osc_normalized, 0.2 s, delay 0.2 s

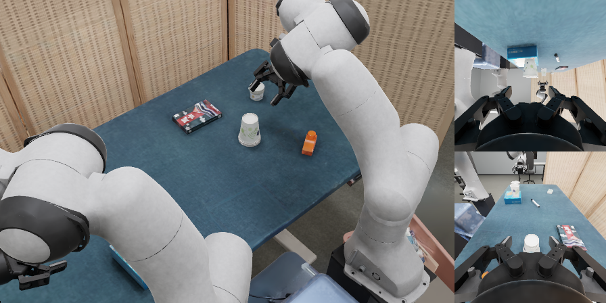R 536 -313 161, -5 82 -57, 100 6 0, 85. L 380 415 174, -2 -95 -31, 100 -2 0, 85. Camera -332 454 1088, 57 -41 -71, -59 -80 -1

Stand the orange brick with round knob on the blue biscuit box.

[0.002, 0.005, -0.004, 0.000, 0.000, 0.000, -1.00, 0.004, 0.077, 0.036, 0.045, -0.002, 0.006, -1.00]
